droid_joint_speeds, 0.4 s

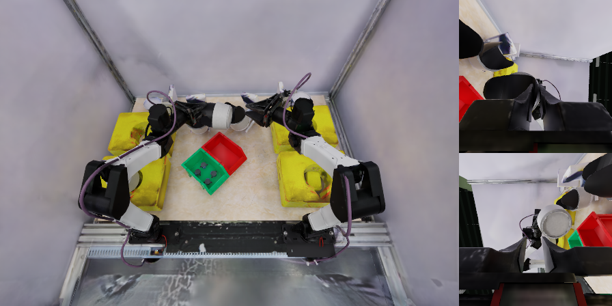R joints 12 88 56 31 -41 89, 393 -80 296, 59 80 -1, -2 0 -100, 35. L joints -13 92 54 34 23 -94, 438 97 270, 80 -60 -6, 10 4 99, 13. Camera -111 -23 857, 49 3 -87, 0 -100 -3

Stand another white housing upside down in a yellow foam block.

[0.00, 0.00, 0.00, 0.00, 0.00, 0.00, 0.58, 0.00, 0.00, 0.00, -0.01, 0.01, 0.01, 1.00]
